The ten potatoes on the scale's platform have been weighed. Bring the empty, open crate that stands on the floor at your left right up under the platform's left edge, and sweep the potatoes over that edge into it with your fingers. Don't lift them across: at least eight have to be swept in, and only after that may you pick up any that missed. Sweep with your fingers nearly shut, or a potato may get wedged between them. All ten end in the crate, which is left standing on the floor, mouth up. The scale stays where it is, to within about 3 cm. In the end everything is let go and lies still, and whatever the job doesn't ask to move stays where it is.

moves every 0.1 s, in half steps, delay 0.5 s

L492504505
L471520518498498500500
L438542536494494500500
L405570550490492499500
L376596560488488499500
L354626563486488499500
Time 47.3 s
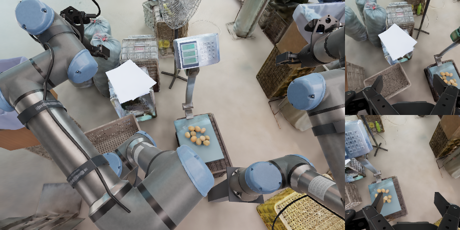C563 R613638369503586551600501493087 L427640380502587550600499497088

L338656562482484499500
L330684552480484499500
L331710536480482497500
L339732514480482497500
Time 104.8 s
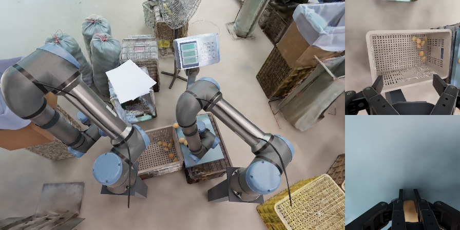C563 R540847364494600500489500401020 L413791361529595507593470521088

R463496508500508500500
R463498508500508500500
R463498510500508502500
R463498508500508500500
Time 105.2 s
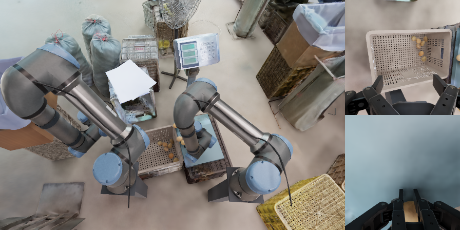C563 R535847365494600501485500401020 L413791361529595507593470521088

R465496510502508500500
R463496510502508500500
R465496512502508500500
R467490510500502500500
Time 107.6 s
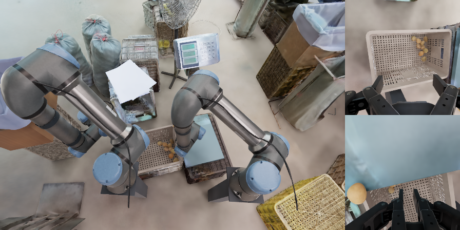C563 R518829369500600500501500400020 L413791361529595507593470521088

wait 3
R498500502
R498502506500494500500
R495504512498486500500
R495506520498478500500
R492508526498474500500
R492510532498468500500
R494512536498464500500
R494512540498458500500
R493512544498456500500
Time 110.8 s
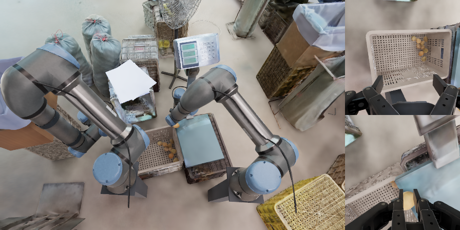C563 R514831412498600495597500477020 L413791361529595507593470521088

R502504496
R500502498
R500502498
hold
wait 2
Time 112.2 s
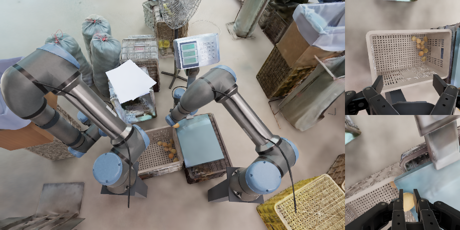C563 R515833412499600494598500479020 L413791361529595507593470521088

R500532500
R500532500
R497524490
R493516480
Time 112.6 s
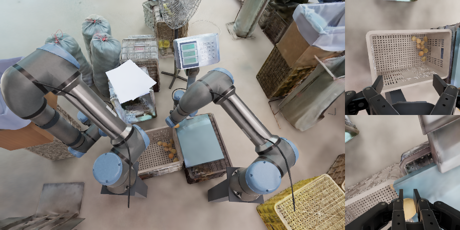C563 R515839412499600494598500479020 L413791361529595507593470521088

R494510474
R496506472
R496502470
R494500468
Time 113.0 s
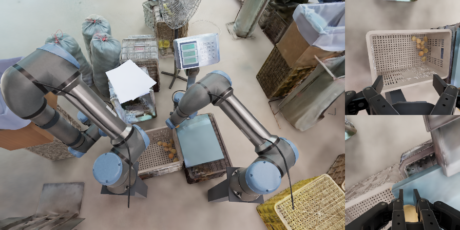C563 R515845412499600494598500479020 L413791361529595507593470521088

R490496469
R490494471
R490494471
R490488475502504502500
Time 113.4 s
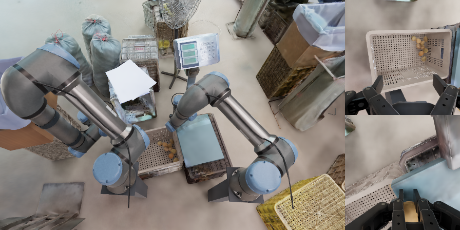C563 R514847407499600494598500479020 L413791361529595507593470521088

R492480475502508500500
R493476482502510500500
R495472492502514500500
R496468502504520500500
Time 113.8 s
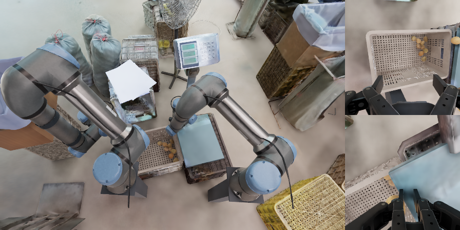C563 R513847401499600494598499479020 L413791361529595507593470521088

R498464504504524498500
R498464504504524498500
R498464504504522498500
R498462504504522500500
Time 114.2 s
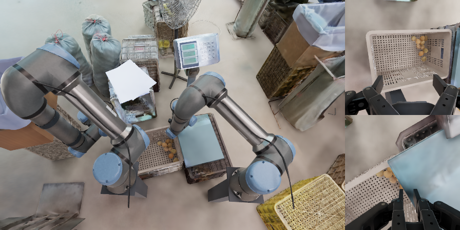C563 R512844397499600494597499474020 L413791361529595507593470521088

R498462504504522500500
R498462502504524500500
R498464502504524498500
R496470502502518498500
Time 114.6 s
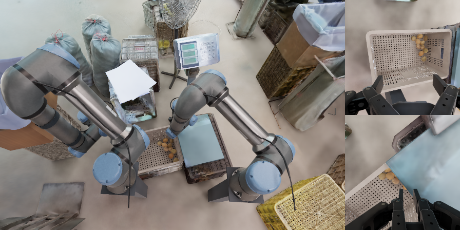C563 R512839397499600497592499460020 L413791361529595507593470521088

R498476504502514500500
R498486502500506500500
R500490502
R498496504
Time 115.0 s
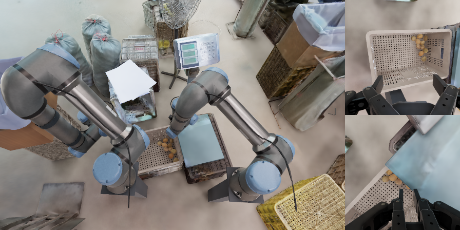C563 R512833397499600499585500447020 L413791361529595507593470521088

R498494504
R498496504
hold
hold
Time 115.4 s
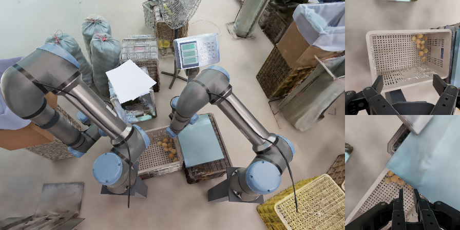C563 R512830397500600500581500441020 L413791361529595507593470521088

hold
hold
hold
hold
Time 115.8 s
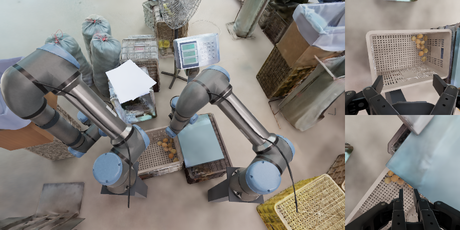C563 R511829397500600500581500441020 L413791361529595507593470521088

R502490494500500500540
R503478490500500500540
R503472486500500500540
R501470486500500500540
R503472486500500500540
R501470486500500500526
R501470486500500500514
R501470486
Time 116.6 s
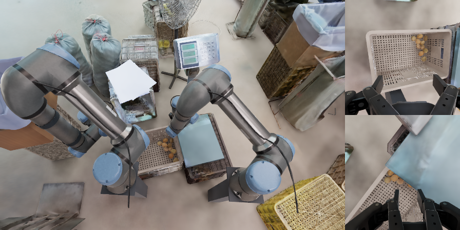C563 R512827396500600500581500441041 L413791361529595507593470521088

R503470486
R503482490
R500492494
hold
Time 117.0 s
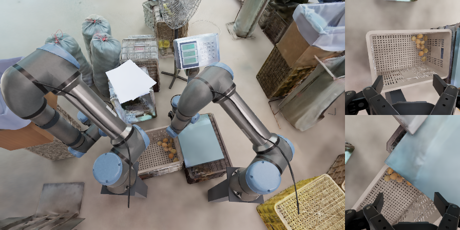C563 R512821394500600500581500441087 L413791361529595507593470521087

hold
hold
hold
hold
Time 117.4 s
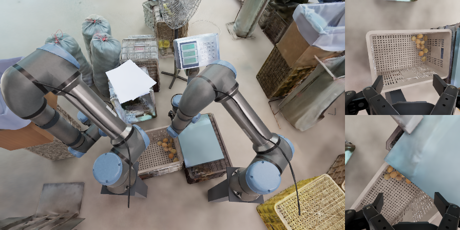C563 R513817392500600500581500441087 L413791361529595507593470521087

hold
hold
hold
hold
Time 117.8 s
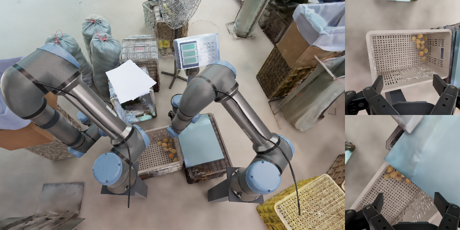C563 R513817392500600500581500441087 L413791361529595507593470521087

hold
hold
hold
hold
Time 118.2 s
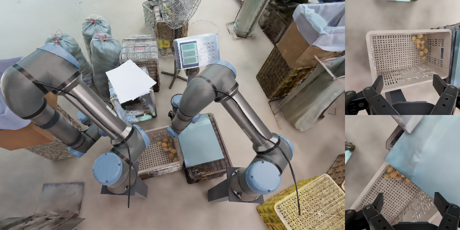C563 R513817392500600500581500441087 L413791361529595507593470521087

hold
hold
hold
hold
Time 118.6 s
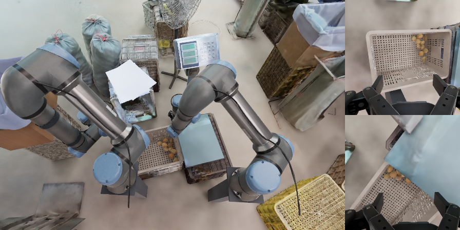C563 R513817392500600500581500441087 L413791361529595507593470521087

done
